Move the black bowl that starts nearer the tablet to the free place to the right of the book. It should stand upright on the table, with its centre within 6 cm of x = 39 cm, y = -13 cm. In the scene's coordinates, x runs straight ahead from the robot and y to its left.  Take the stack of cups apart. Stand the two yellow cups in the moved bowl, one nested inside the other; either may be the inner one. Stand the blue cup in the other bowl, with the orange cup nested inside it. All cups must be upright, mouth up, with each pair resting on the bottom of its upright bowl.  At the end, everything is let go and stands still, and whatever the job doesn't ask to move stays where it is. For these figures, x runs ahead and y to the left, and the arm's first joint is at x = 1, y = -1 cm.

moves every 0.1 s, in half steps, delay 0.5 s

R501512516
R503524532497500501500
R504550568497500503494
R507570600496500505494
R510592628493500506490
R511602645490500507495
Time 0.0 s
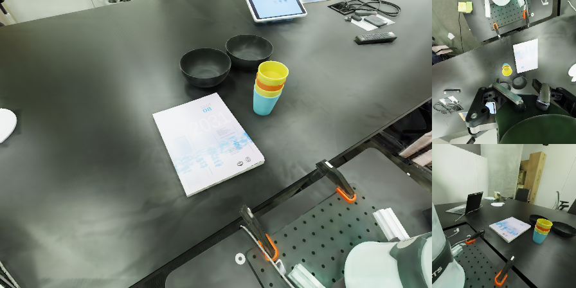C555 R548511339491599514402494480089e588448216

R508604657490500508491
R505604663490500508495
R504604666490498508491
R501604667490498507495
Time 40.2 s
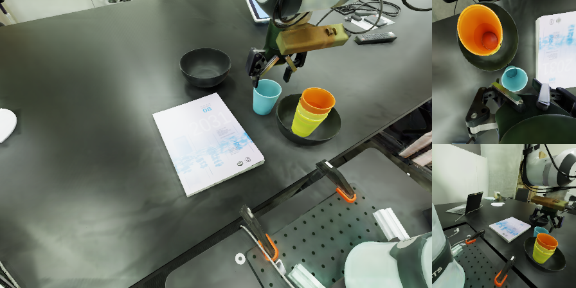C555 R540597366500600499404500472089e564449288

R495518520
R496516518
R496516518502500501460
R495516515502500501460
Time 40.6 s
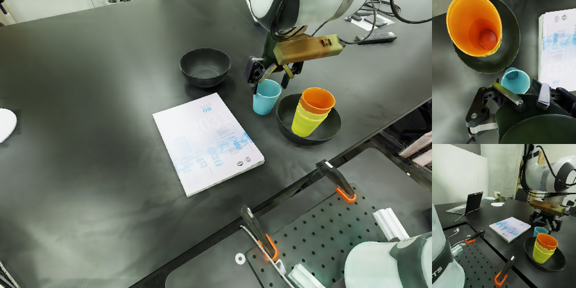C555 R540602366500600499404500472089e563451292

R498514510500500500460
R498508505500500500460
R500510500500500500460
R501510498498500499460
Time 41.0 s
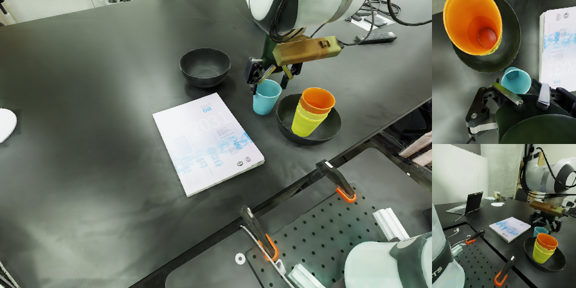C555 R540603367500600499404500472088e563452293

R501510498
R501510498
R502510496
R502510496
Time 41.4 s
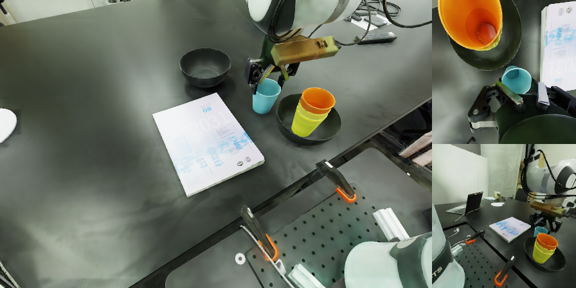C555 R539603369500600500404500471077e563452294

R502488490
R505468485
R506428483
R506390483
R500354485
R494332489
R473348501497496501490
R451374511497494501490
R416418534497490503490
R394454555495486502490
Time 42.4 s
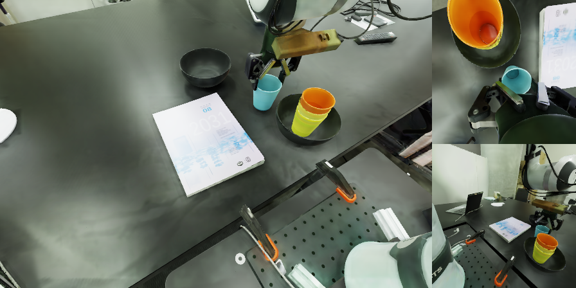C555 R539598370500600500404500471077e563450291

R377480574493486501490
R367496589493486501490
R365506599494486499490
R365508603494484499490
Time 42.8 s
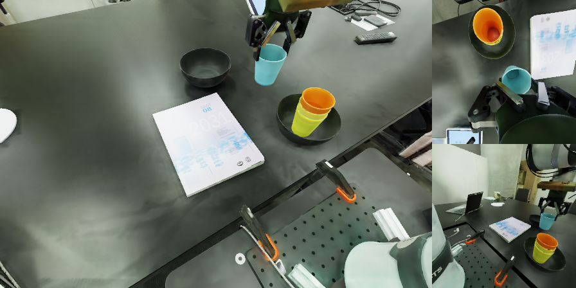C555 R536578374501600502405501470077e565446282

R375516601492484499490
R382524596492484499490
R409538575495488498490
R430550556495492498490
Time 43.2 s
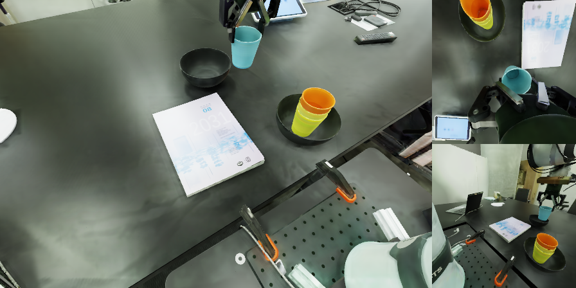C555 R519574385499600503407501463077e560450288

R458544534494496499490
R476532518
R488510508
R492492499
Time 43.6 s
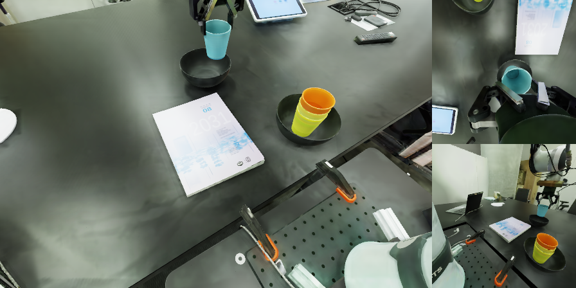C555 R501577399499600502410500456077e552460301

R494482495
R496478494
R497478492
R496480489
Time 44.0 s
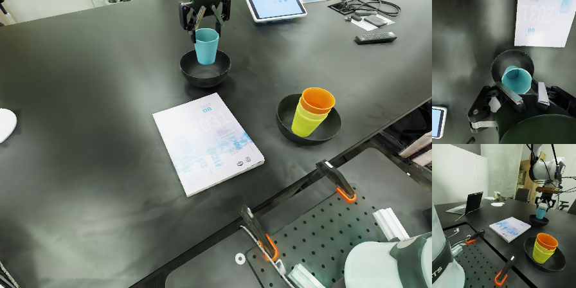C555 R495586405500600501411500454077e548470309

R496484489
R498488490
R500490491
R501492494
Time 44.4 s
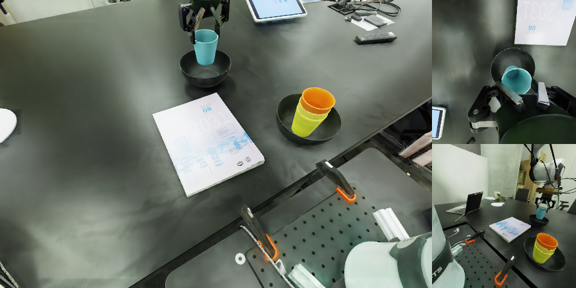C555 R494587406500600501411500454077e547471310

R502494495
R502496495
R502498495
R502500495
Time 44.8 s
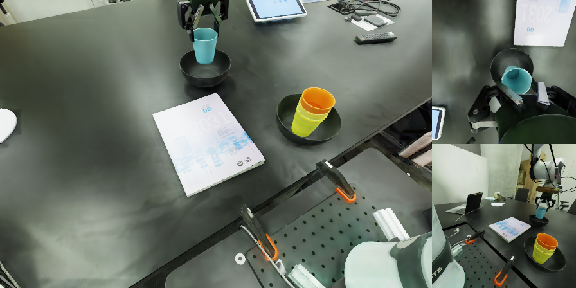C555 R494586405500600500411500454077e547471310

R502500495
R502502495
R502500496
hold
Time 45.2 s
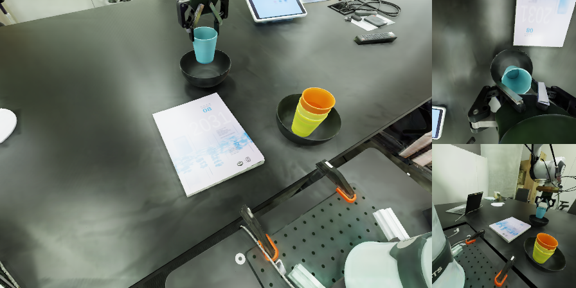C555 R494585405500600500411500454077e547471310

hold
hold
hold
hold
hold
